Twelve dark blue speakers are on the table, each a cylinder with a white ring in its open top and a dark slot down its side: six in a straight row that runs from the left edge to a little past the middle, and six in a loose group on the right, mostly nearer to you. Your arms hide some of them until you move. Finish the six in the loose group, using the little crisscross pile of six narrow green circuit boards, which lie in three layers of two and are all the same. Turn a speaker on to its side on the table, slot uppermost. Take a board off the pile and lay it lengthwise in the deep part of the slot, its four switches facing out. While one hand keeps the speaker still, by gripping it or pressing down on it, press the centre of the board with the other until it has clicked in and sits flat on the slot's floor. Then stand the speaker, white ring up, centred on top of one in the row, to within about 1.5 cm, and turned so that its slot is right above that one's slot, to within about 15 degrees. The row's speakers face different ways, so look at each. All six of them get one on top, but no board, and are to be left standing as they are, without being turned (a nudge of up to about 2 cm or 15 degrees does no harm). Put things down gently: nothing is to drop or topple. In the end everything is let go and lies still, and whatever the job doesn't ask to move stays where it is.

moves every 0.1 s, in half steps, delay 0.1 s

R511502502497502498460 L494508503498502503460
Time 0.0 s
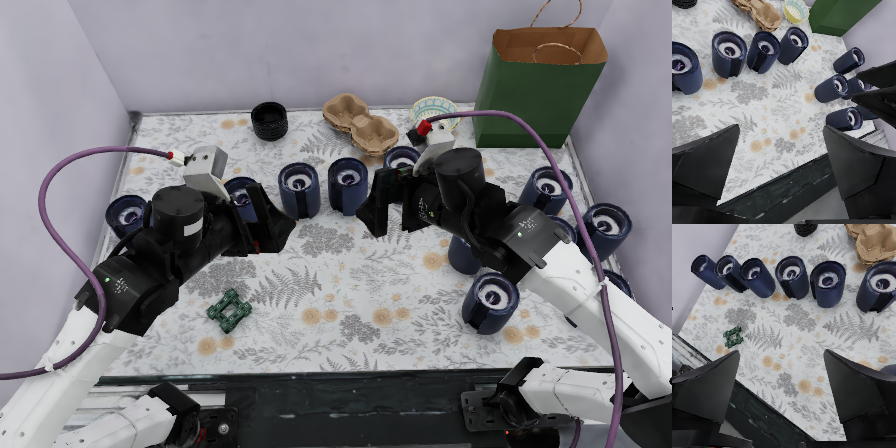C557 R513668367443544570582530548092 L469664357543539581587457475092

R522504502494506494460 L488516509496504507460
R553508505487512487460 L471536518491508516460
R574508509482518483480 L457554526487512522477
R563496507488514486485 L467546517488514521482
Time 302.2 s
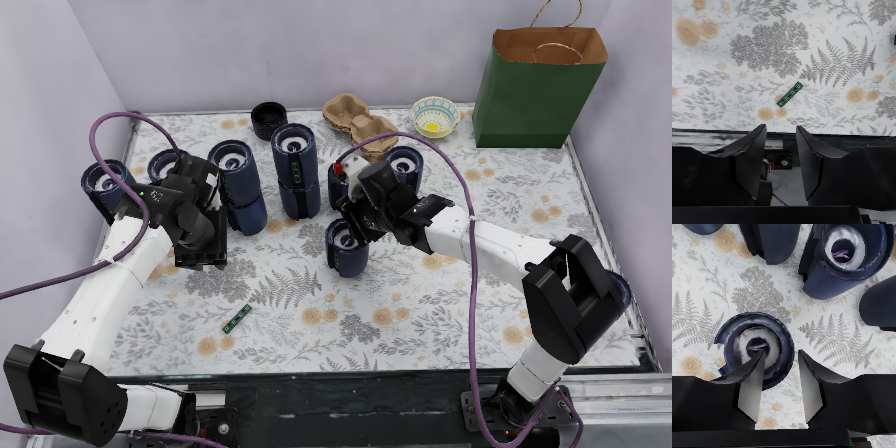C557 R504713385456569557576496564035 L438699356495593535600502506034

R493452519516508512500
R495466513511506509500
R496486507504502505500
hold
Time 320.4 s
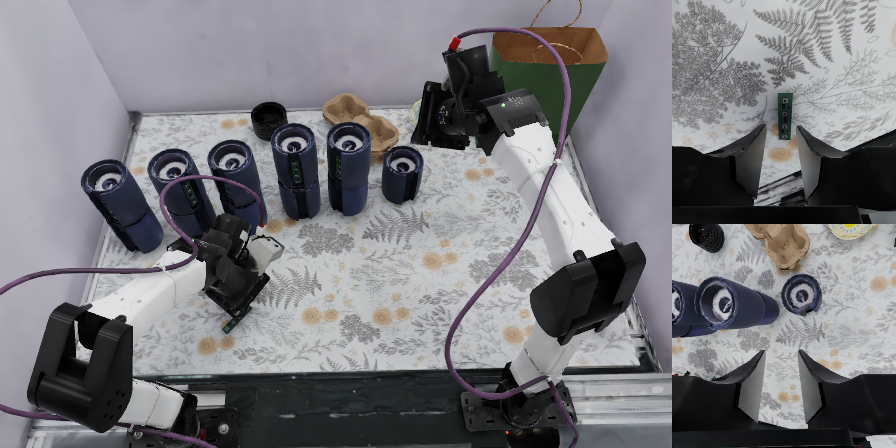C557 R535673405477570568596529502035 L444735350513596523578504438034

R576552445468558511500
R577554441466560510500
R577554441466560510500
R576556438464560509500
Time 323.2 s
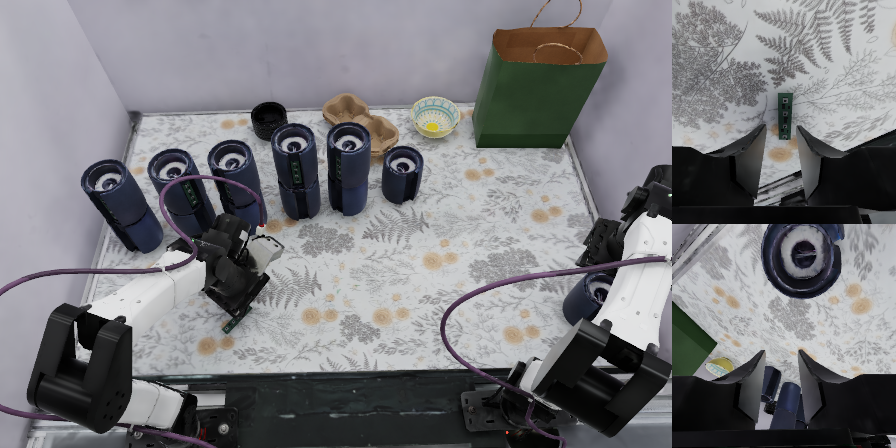C557 R605698355519596519452526416035 L444735350513596523578504438034

R520544419472528520500
R506540431473518519500
R493542440473510519500
R489546445472508520500
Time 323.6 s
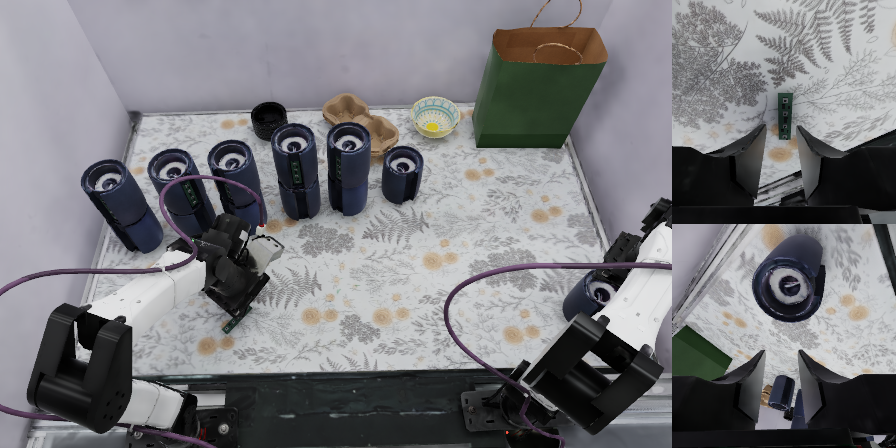C557 R612700349519597515439524425035 L444735350513596523578504438034

R492548442473508521500
R493546445474508520500
R488544449474504520500
R483538458476500516500
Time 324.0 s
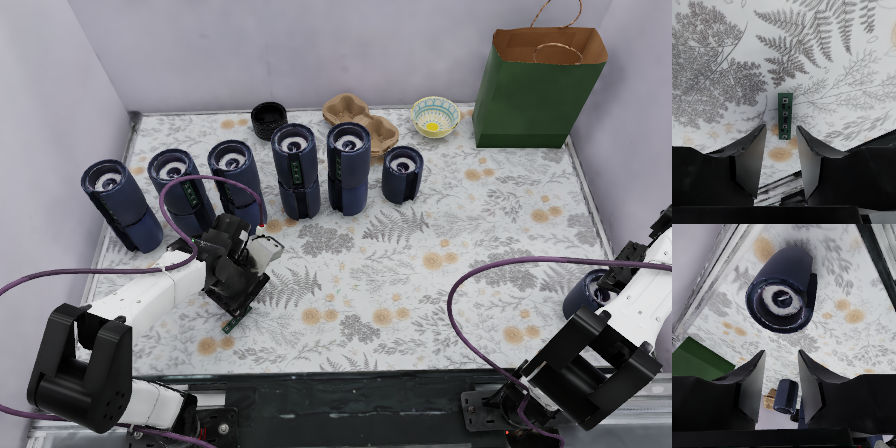C557 R614702345517598512434521428035 L444735350513596523578504438034

R483540462478500517500
R482544464478500517500
R483546462478500517500
R482544464478500517500
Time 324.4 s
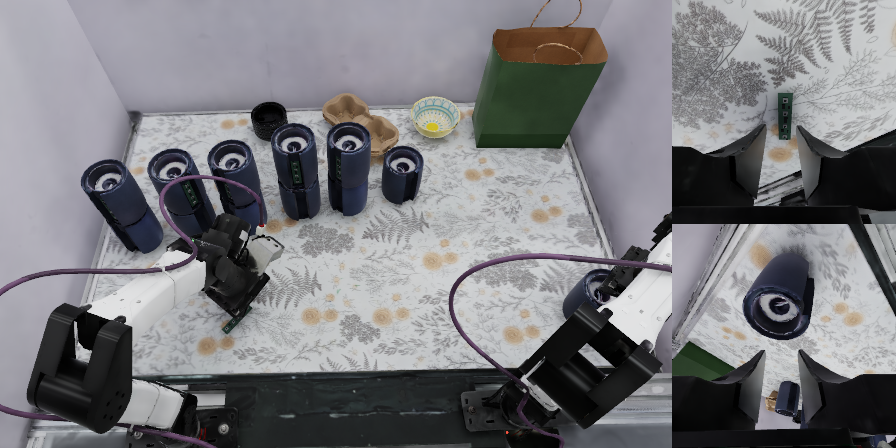C557 R615704344516598512432519429035 L444735350513596523578504438034

R480538467478498517500
R477532468481498517500
R477530468479496516500
R475530467479496516500
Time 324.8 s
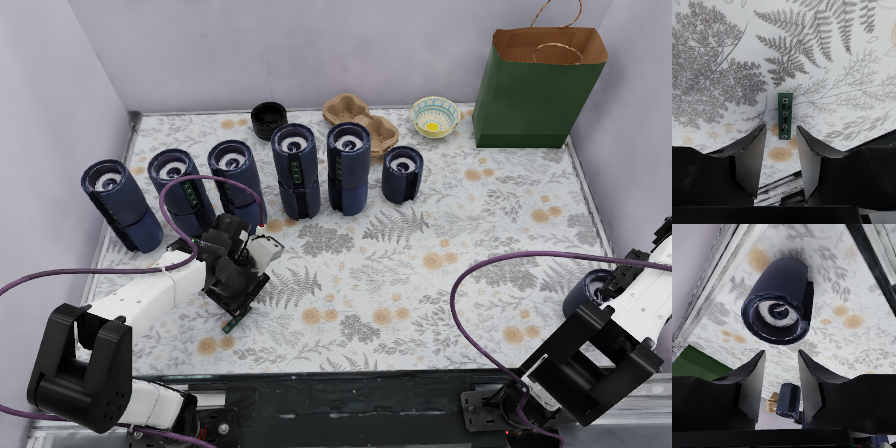C557 R616706344515598511432519429035 L444735350513596523578504438034

R475530467479496516500
R474526469479498516500
R480518472484498511500
R484508476489500507500
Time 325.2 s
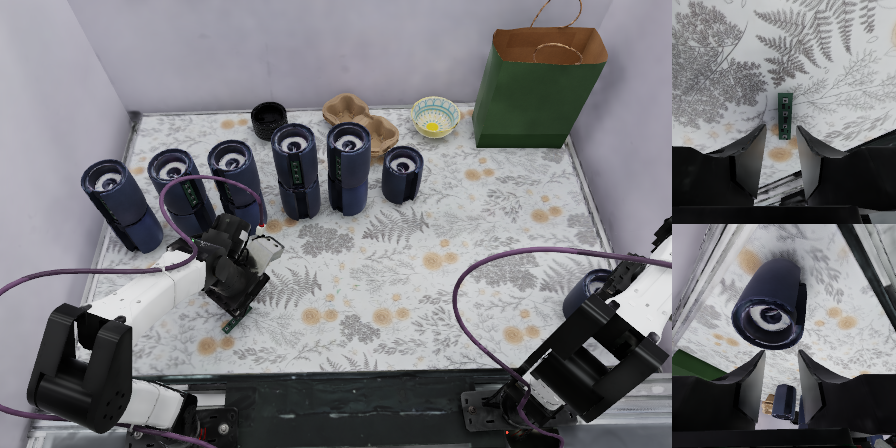C557 R614708343511599507432513428035 L444735350513596523578504438034

R490504485492500505500
R494500490
hold
hold
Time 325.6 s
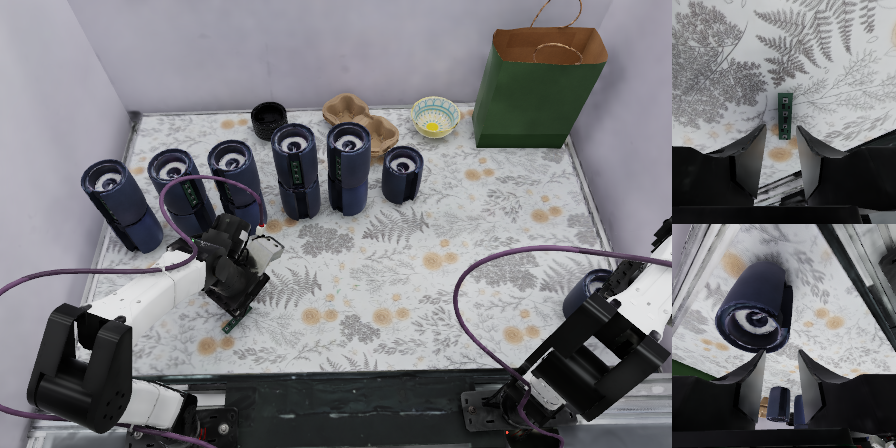C557 R612709340508600503432507427035 L444735350513596523578504438034

R503498502
R504498505
R504498505
R504498505
R504498505
R504498505
R504498505
R502498504
R501508505500500500500
R500520507498500503500
R500530507493500508500
R500540504491500511500
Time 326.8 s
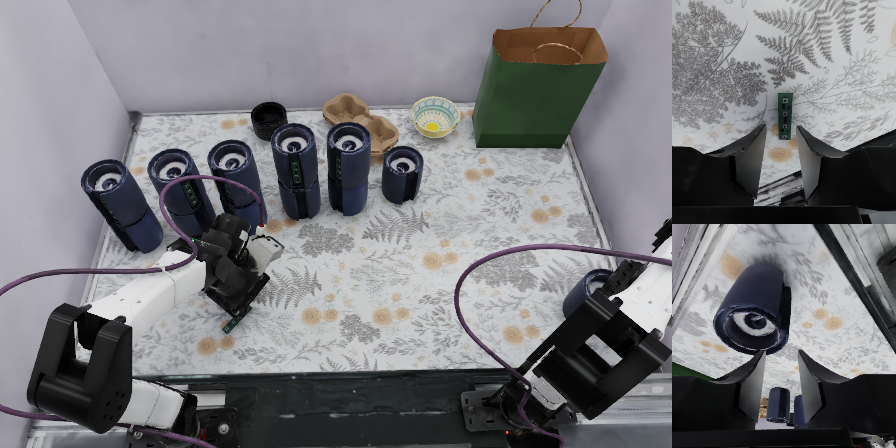C557 R613710340507600502432506427035 L444735350513596523578504438034

R496542502490502513500
R493540500490502513500
R494534499491502511500
R494530499491500511500
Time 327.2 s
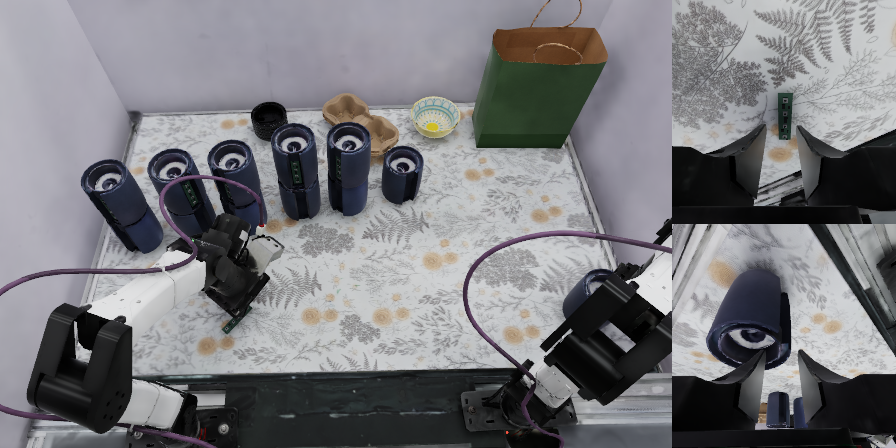C557 R613716340501600497432498427035 L444735350513596523578504438034

R492522498493500508500
R492514498495500504500
R492508498
R492506498
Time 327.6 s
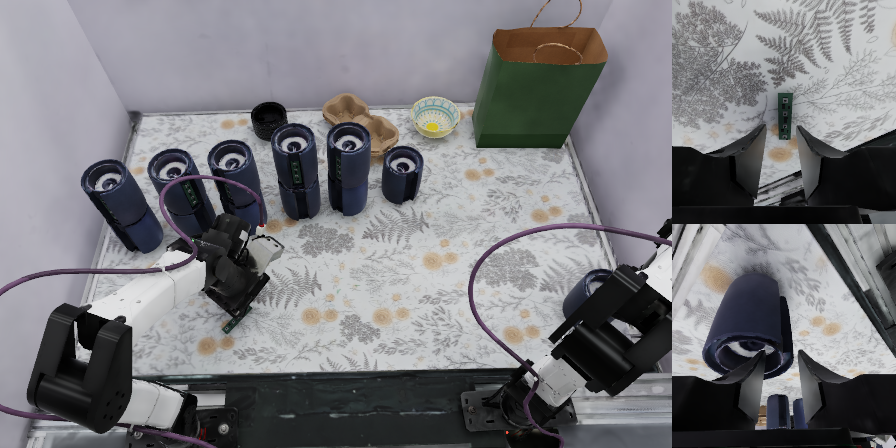C557 R613718340498600494432494427035 L444735350513596523578504438034

R492506498
R492506498
R492506498499500502465
R494504499499500502465
R497502501500502500479
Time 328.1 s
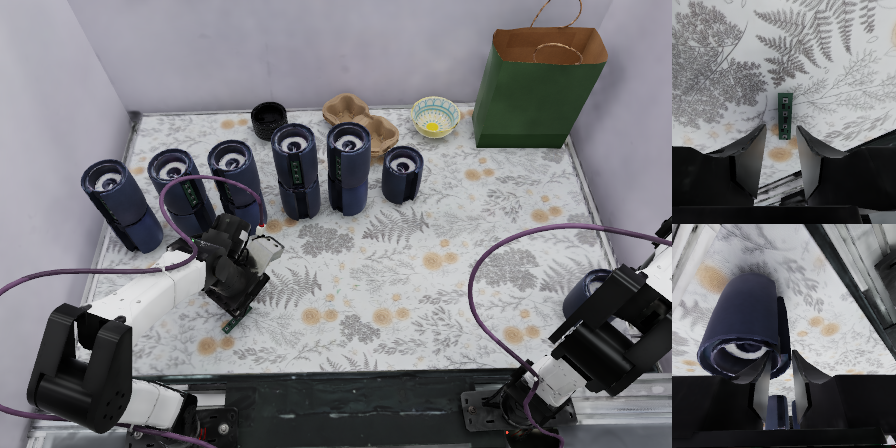C557 R613719340497600494432493427019 L444735350513596523578504438034

R497502501499500502483
R497502501499500502483
R497502501499500502483
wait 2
R497486501
R497472501
R498452499500500500490
R498432499
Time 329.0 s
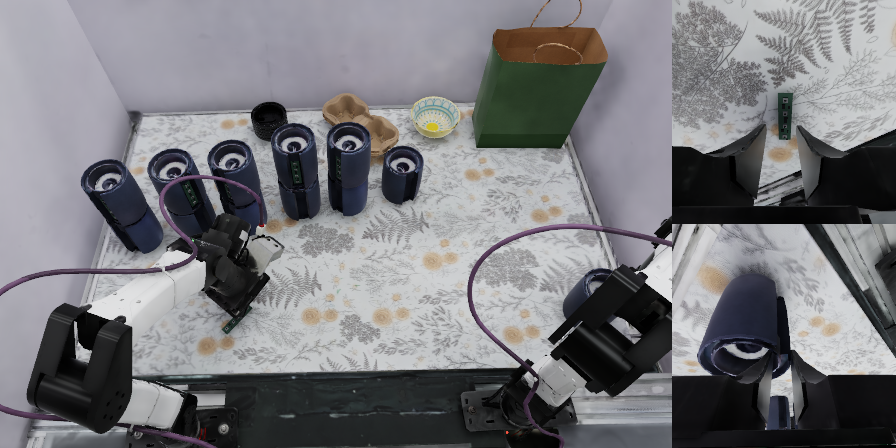C557 R613719340498600493431493428018 L444735350513596523578504438034

R496420500505496496490
R498414508509494489490
R492418521516484481490
R484418528518476478490
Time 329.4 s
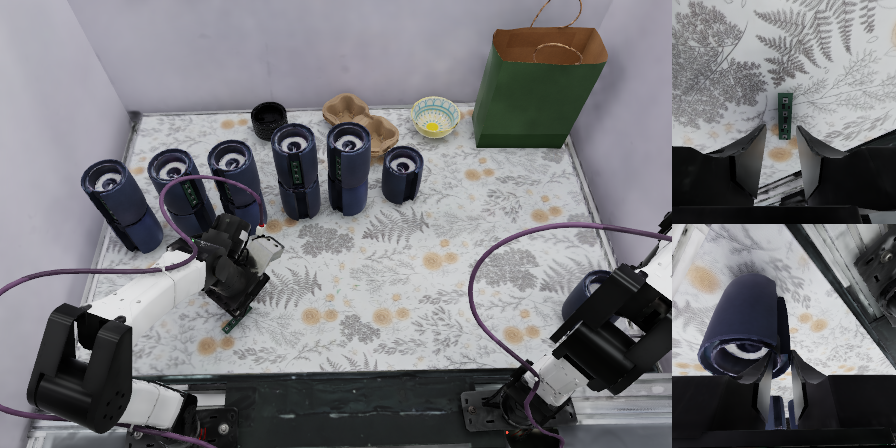C557 R611714338496599487433488427018 L444735350513596523578504438034

R471420529519464476490
R464422530519456476490
R459430529518450478490
R459434529517448480490
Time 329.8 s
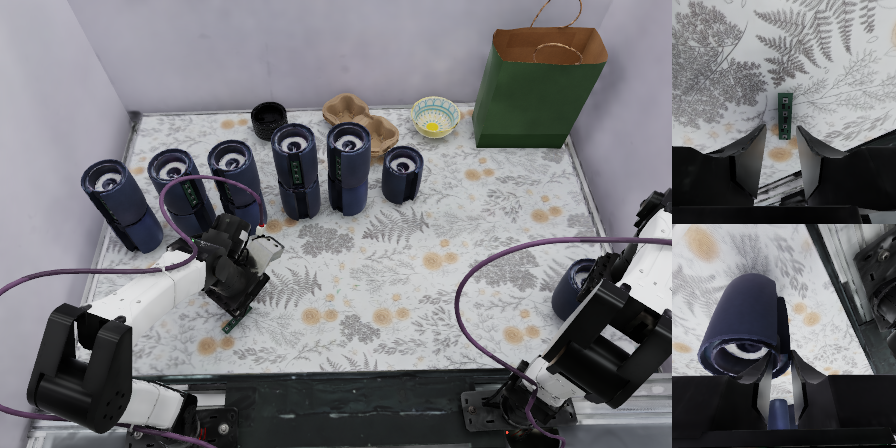C557 R604710341504599489447492416018 L444735350513596523578504438034

R462440529514448480490
R464442530514448480490
R464444530513448482490
R466442531516448481490
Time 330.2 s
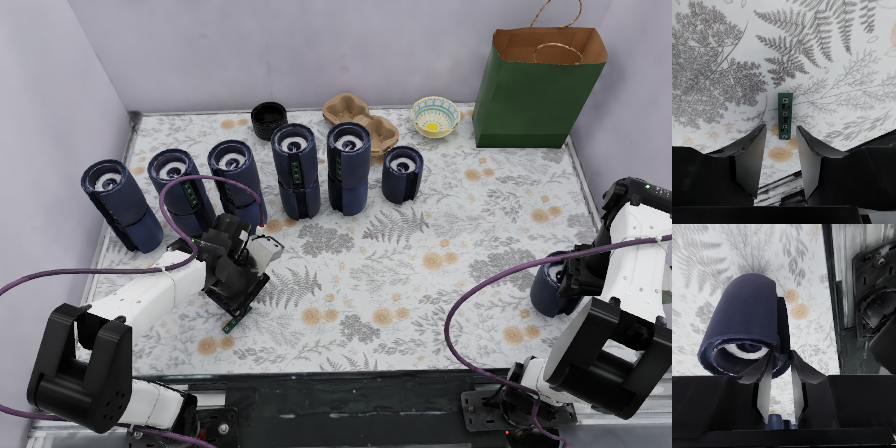C557 R594708343511599488476491403018 L444735350513596523578504438034

R466442531516448484490
R464444530516448484490
R463444532516448484490
R461446530514448485490
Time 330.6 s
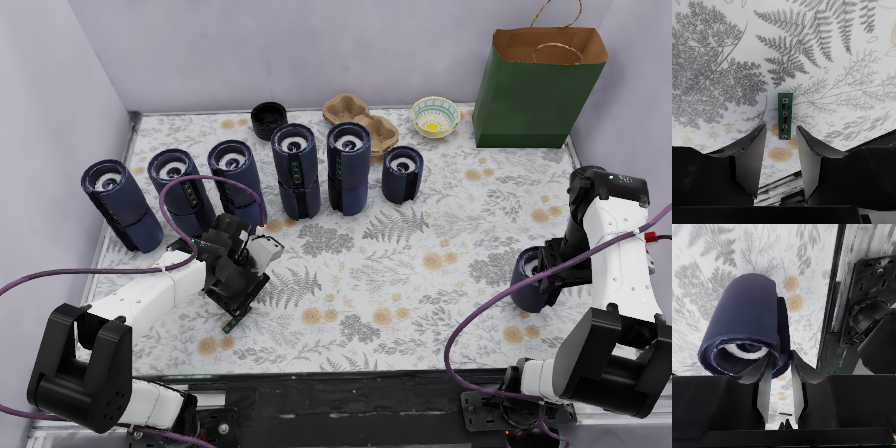C557 R587707345517598490500490401018 L444735350513596523578504438034

R461446530514448485490
R464448530513448487490
R464454530511450486490
R464458530509450484490
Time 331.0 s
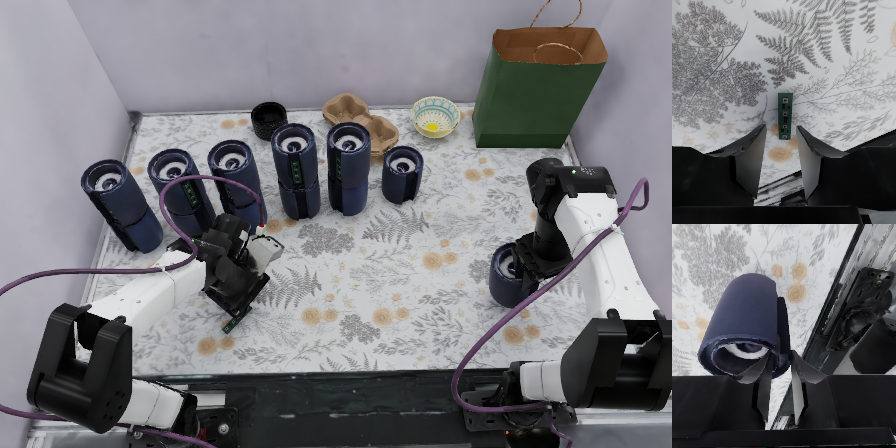C557 R578705346523597495528488405018 L444735350513596523578504438034

R461458530509450484490
R461456530509450484490
R461456530511450486490
R462456529511450486490
